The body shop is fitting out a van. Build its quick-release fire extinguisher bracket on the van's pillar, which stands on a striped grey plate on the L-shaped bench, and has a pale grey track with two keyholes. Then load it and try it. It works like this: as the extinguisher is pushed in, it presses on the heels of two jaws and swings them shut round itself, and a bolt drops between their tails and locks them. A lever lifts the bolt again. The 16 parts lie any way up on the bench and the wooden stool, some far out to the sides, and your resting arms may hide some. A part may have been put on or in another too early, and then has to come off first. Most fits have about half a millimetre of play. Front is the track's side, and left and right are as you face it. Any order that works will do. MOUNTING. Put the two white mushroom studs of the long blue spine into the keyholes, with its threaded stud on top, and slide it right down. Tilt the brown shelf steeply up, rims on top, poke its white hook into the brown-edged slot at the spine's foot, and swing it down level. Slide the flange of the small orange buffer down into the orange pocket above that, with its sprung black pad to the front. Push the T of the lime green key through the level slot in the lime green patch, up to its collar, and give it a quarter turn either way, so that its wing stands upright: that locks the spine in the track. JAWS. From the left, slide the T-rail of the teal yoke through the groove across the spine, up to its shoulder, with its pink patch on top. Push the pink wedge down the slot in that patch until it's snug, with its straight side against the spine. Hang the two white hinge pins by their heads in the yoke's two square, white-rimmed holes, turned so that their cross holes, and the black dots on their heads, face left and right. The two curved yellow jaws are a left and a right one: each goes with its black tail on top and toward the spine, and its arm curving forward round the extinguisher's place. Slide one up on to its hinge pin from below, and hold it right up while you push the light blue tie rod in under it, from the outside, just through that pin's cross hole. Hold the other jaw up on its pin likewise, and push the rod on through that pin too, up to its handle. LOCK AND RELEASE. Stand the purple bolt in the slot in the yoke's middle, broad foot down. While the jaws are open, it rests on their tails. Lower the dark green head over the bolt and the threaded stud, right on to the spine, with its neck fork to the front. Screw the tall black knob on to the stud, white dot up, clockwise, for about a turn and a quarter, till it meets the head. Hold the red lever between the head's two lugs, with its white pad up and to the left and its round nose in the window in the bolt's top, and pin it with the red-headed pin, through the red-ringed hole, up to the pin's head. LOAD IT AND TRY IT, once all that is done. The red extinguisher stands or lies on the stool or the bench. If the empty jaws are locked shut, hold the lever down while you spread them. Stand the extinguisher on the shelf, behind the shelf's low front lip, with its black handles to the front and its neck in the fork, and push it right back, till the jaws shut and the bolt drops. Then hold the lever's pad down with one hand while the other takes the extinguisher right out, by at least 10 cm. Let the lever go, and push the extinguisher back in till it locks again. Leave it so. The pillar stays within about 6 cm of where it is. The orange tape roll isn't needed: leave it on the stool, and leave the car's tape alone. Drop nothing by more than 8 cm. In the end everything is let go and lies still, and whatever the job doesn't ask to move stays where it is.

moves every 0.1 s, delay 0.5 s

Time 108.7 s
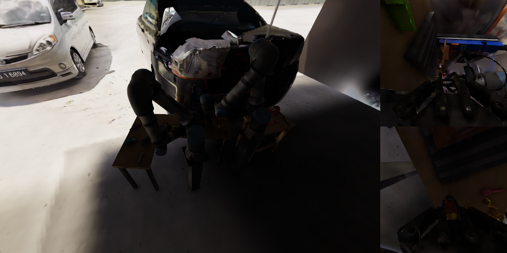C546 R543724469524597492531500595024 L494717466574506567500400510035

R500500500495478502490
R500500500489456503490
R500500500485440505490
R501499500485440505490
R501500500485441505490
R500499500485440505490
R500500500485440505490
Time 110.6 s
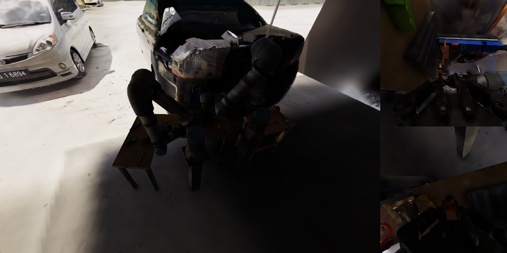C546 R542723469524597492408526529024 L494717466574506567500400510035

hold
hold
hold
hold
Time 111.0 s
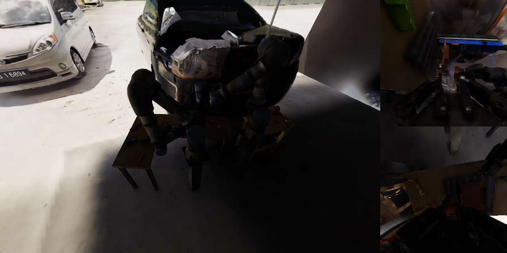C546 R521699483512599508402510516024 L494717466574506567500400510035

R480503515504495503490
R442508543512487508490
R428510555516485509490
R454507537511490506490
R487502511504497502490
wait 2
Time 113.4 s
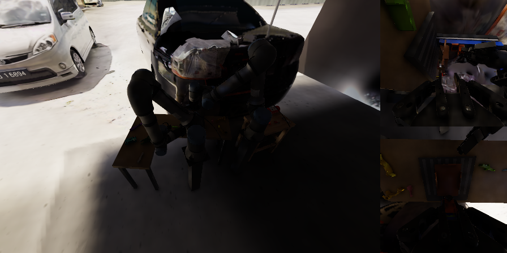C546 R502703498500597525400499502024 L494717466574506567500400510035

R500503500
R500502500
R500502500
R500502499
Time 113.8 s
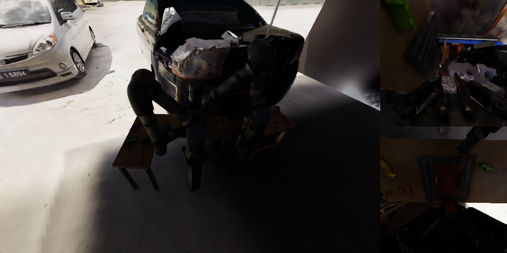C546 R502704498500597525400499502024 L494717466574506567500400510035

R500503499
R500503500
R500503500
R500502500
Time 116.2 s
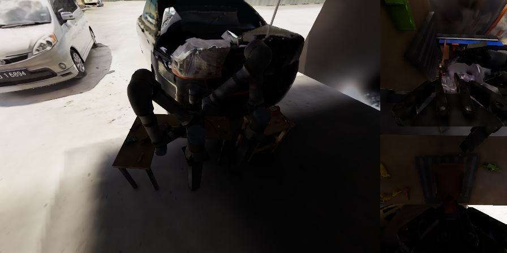C546 R503709498500597526400499502024 L494717466574506567500400510035

R500500500500500500490
hold
R501499500
R501498499
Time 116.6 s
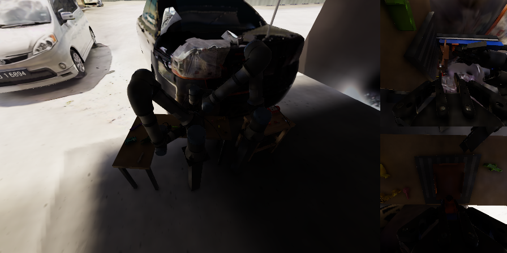C546 R502710498500597526400499502024 L494717466574506567500400510035

hold
hold
hold
hold
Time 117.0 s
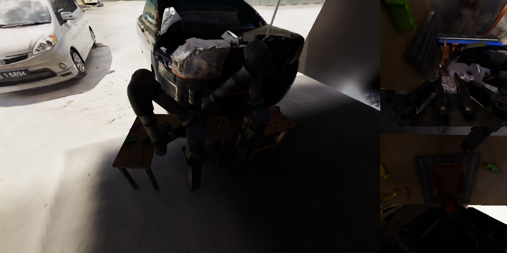C546 R502710498500597526400499502024 L494717466574506567500400510035

R499499500500500500525
R499500500500500500525
R500500500500500500525
R500500500500500500518
R500500500500500500506
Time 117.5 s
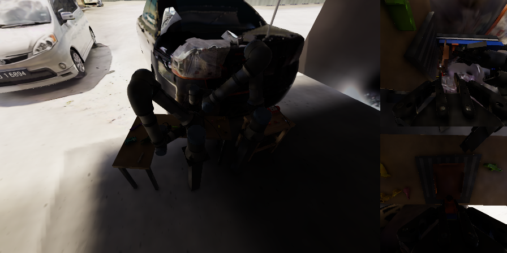C546 R503710498500597526400499502024 L494717466574506567500400510035

hold
hold
hold
hold
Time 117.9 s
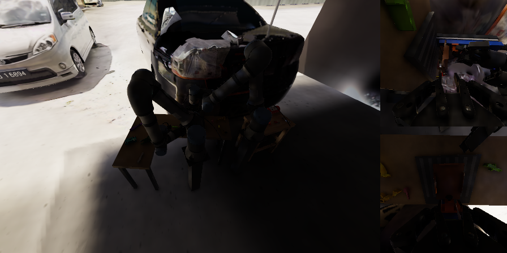C546 R503709498500597526400499502046 L494717466574506567500400510035

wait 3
R500487496
R500474493
R499463490
R500463491
R500476494
R500490498
hold
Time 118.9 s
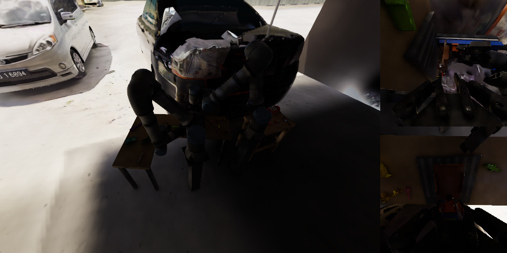C546 R503707498500597526400500502049 L494717466574506567500400510035

hold
R507491501502494505500
R515481503503489511500
R521472504504484514500
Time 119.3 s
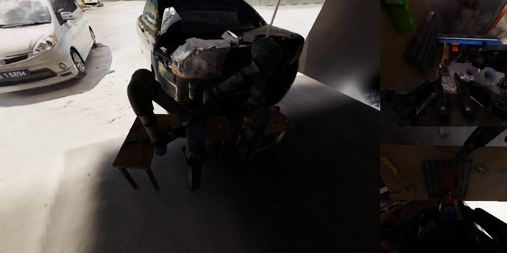C546 R503696495500597526400499502049 L494717466574506567500400510035

R520472505503484514500
R520472505504484514500
R521473505504484514500
R521473504504484514500
R521473504503484513500
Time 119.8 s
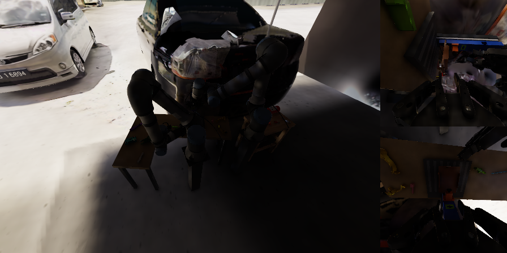C546 R506692495490596528401491493049 L494717466574506567500400510035

R521473504503484514500
R521473504504484514500
R522473504504484514500
R521472504504484513500
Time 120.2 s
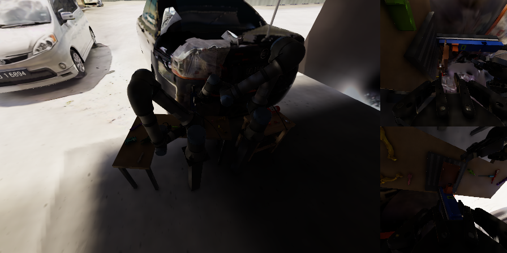C546 R513682497467590528407475472049 L494717466574506567500400510035

R522472504503484514500
R521473504504484514500
R514483503502490509500
R506493501501496503500
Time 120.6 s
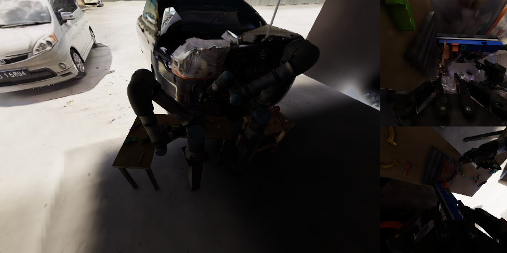C546 R520672498447582522421461453049 L494717466574506567500400510035

hold
hold
hold
hold
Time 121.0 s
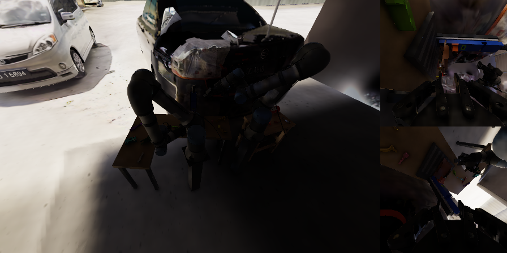C546 R528662500430570513439451437049 L494717466574506567500400510035

L500501498501503503500
L502506493503511513500
L501511486507523526500
L497513481512536538500
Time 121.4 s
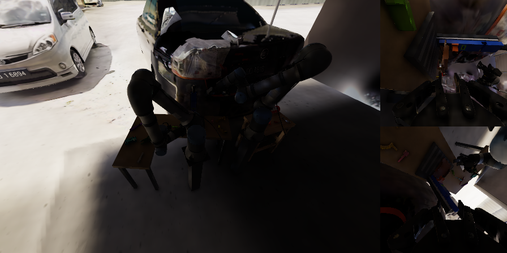C546 R528661500429569512441451436049 L494717466574506567500400510035

L487509480517547545500
L476500486521555549500
L466487496524561549500
L460471510524564548500
L462455522523563544500
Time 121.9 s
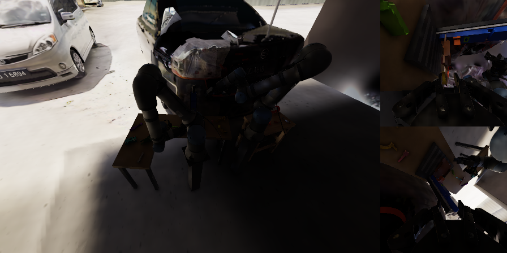C546 R528661500429569512441451436049 L495719463582519554522402502035

L468442531521558540500
L478438533518550533500
L487444529514538525500
L495462518508523515500
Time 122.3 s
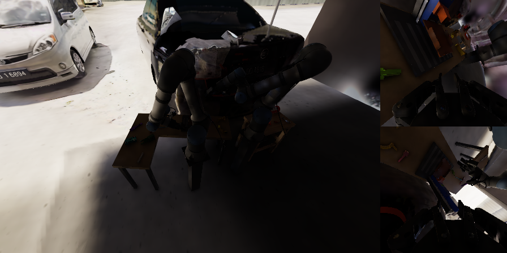C546 R528661500429569512441451436049 L486718459577563505556435449035

L498482508504510507500
L499496502501503502500
hold
hold
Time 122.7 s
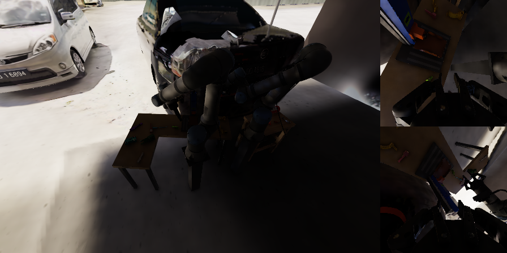C546 R528661500429569512441451436049 L475698469533593485525476406035

hold
hold
L499502501
L497507502501502501500
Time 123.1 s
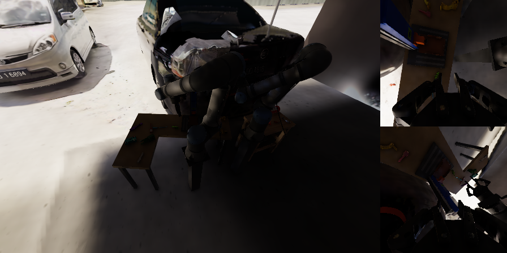C546 R528661500429569512441451436049 L475691473522597486512483402035

L495514504502504503500
L493521505504506505500
L492526506505508506500
L490530507505510507500
L491533507505511508500
L491533506506512509500
L493532504506513510500
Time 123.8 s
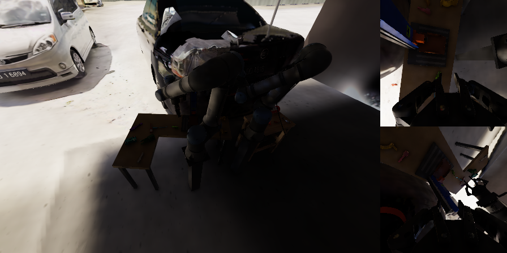C546 R528661500429569512441451436049 L473694474519597487509485402035

L494530503506513510500
L496528502505513511500
L497524500505512510500
L499520499505512510500
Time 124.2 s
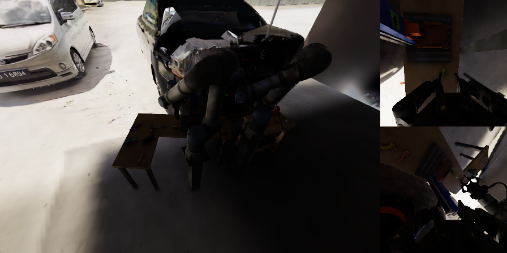C546 R528661500429569512441451436049 L469705476508599492498492400035

L500515497505511510500
L502512496504510509500
L502508496503509508500
L502506496502507506500
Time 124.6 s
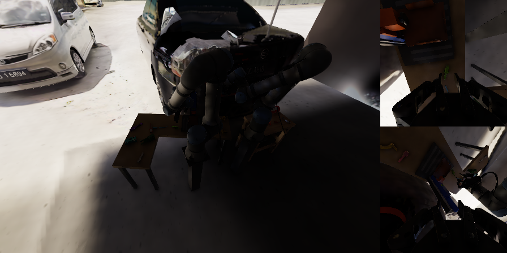C546 R528661500429569512441451436049 L467715478494600499483498402035

L502503497502505505500
L502502497501503503500
L501501499
hold
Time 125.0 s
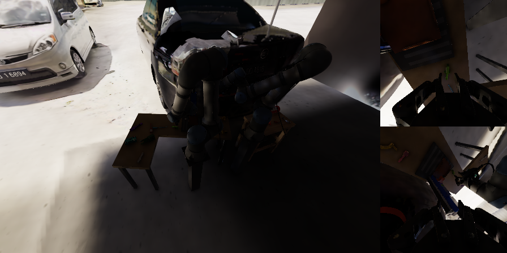C546 R528661500429569512441451436049 L467721477482598507469501405035

hold
hold
hold
L498508501
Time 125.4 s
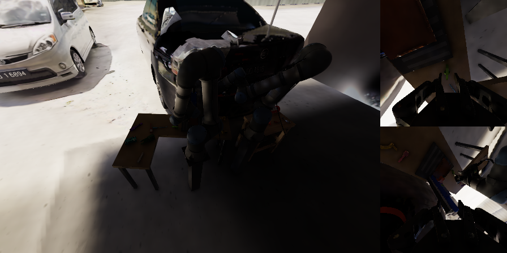C546 R528661500429569512441451436049 L467722476477597510464501407035

L493527504
L490544505
L492543503
L497523500
L499506500
hold
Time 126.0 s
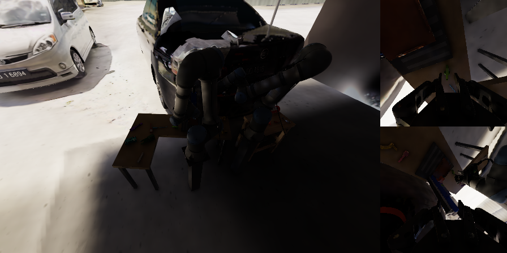C546 R528661500429569512441451436049 L467724476477597510463501407035

hold
hold
L500500500501500500465
L500500500500500500465
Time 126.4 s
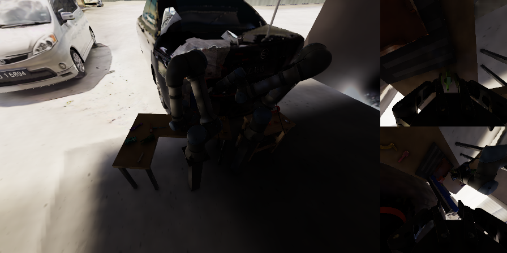C546 R528661500429569512441451436049 L465736477477597510463501407035

L500500500500500500465
L500500500500500499481
L500500500501500500490
L500500500500500500490
L500500499500500500490
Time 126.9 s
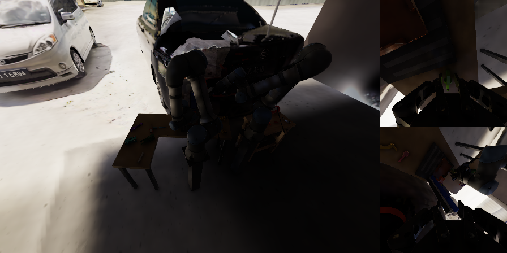C546 R528661500429569512441451436049 L465736477477597511463502407019

hold
hold
hold
hold
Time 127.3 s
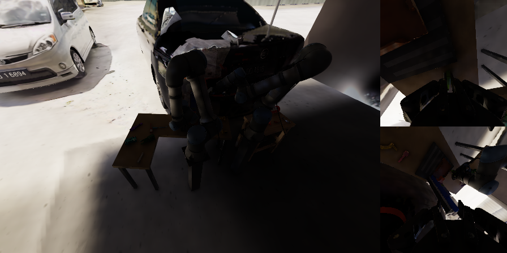C546 R528661500429569512441451436049 L465736477477597511463502407011

L500488500
L500476500
L500467500
L500467500
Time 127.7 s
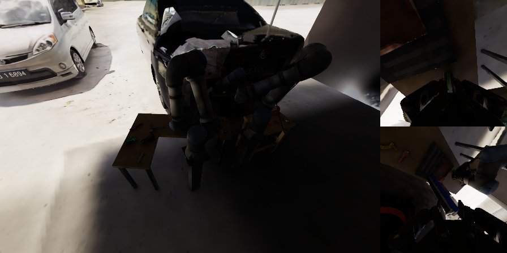C546 R528661500429569512441451436049 L465736477478597511463502407011

L500479500
L500491501
L500501500
hold
hold
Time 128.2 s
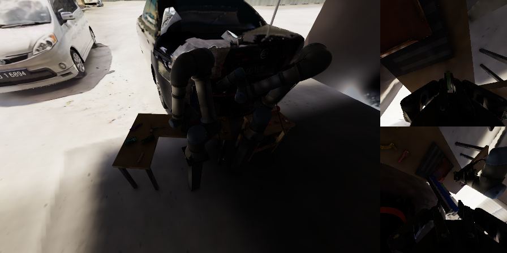C546 R528661500429569512441451436049 L465727477478597511463502407011

hold
L506486501504505494490
L512471503508509488490
L516459504511511484490
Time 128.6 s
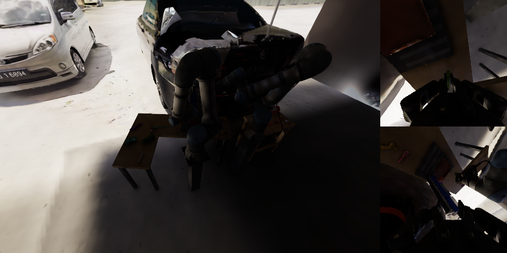C546 R528661500429569512441451436049 L465724477477597511463502407011

L517460505511510484490
L516461505511511484490
L516461505511511484490
L516465505511511485490
L516469505511511485490
L516475505511511484490
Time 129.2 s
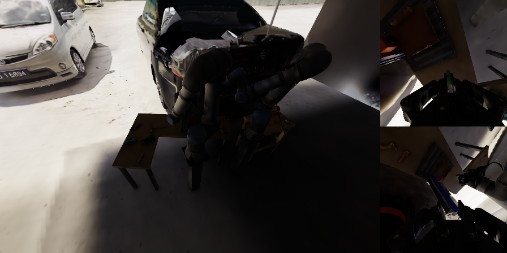C546 R528661500429569512441451436049 L470712478496597523455519413011

L516478504511511484490
L517482504511511484490
L516484504511511485490
L510491503507507490490
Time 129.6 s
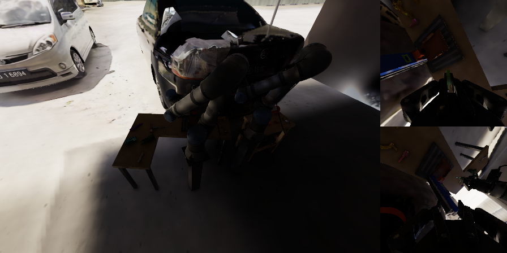C546 R528661500429569512441451436049 L475700480516593534449538422011

L504496501503502496490
hold
hold
hold
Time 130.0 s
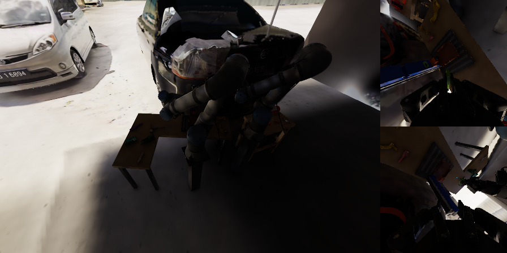C546 R528661500429569512441451436049 L481693481540581542449558436011

L501501500500501499490
L504502501501504497490
L509504502502508494490
L513506503503512491490
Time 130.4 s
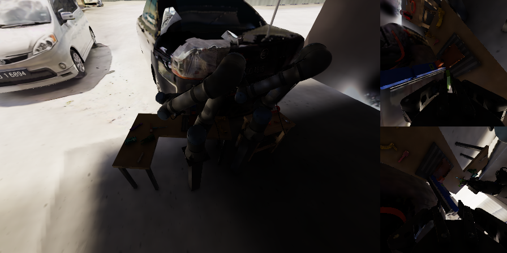C546 R528661500429569512441451436049 L483691482546577544450564441011

L517507504504515488490
L520507504506517485490
L522507505508517483490
L522507505510517481490
L521506506511516480490
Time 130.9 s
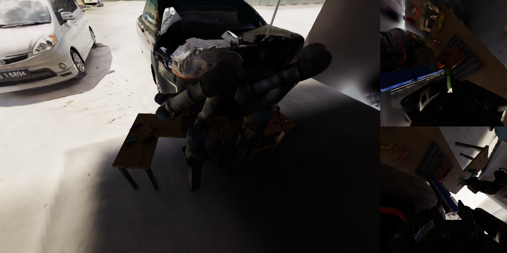C546 R528661500429569512441451436049 L485692482552574542450567445011

L520506507512514479490
L519505507513511479490
L517506507513509479490
L514505507512507480490
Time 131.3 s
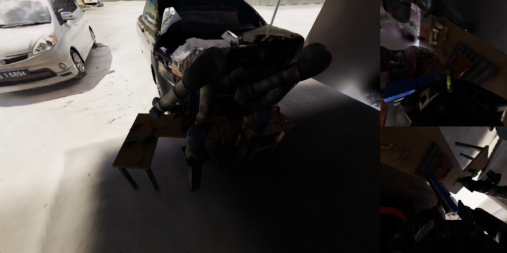C546 R528661500429569512441451436049 L492695484573559535454580461011

L512506507511505482490
L510505507509503484490
L507505506508501487490
L505504505505501490490
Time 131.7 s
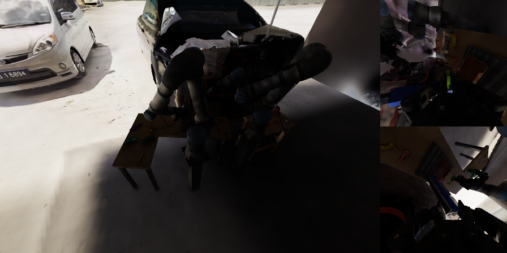C546 R528661500429569512441451436049 L499697486591532528472594481011

L503503503503500494490
L502501501
hold
hold
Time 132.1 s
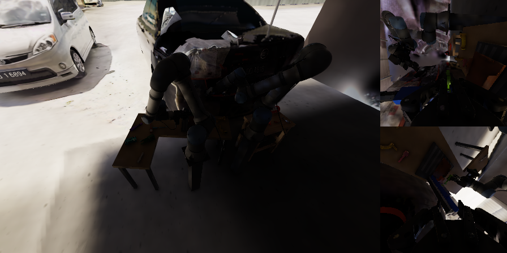C546 R528661500429569512441451436049 L503699489597507525494600496011

hold
hold
L500500501
L499500504501499500490
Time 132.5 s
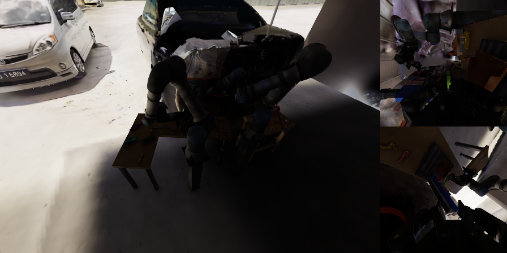C546 R528661500429569512441451436049 L504700490597499525501600499011

L499500505
L500501504
hold
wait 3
L500500501
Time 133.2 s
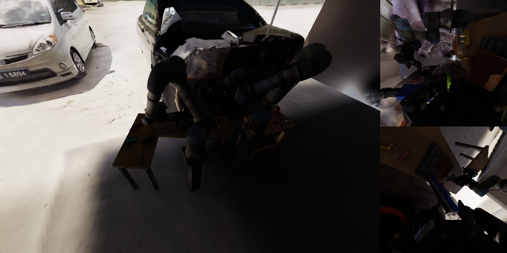C546 R528661500429569512441451436049 L504700491597499526501600500011

L500500502
hold
L500500502
hold
L500500502
L500499502
L500499502
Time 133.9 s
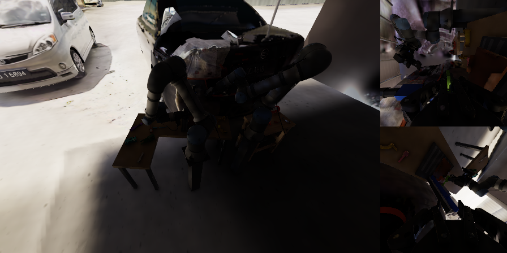C546 R528661500429569512441451436049 L504700491597499526501600500011

L500500502
L500500503
L500500503
L500499503
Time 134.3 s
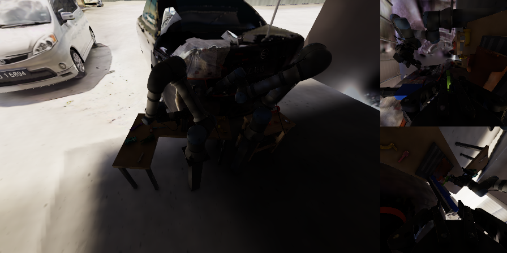C546 R528661500429569512441451436049 L504700492597499526501600500011

L500500503
L500500503
L501500502
L501499502
